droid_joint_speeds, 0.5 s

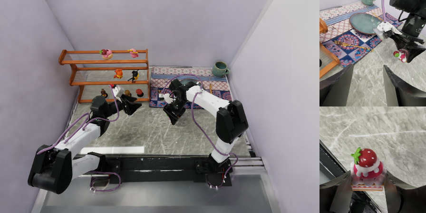R joints 31 104 80 -61 -21 -20, 245 -99 102, -13 34 -93, 78 -54 -31, 50. L joints -14 67 28 37 42 -12, 297 111 218, 56 -83 -2, -80 -55 23, 54. Camera -122 8 859, 52 -2 -86, -2 -100 2

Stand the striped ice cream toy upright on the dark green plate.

[-0.03, -0.13, -0.16, 0.21, -0.34, -0.22, 0.92, -0.18, 0.19, -0.12, 0.52, 0.26, -0.24, 0.39]
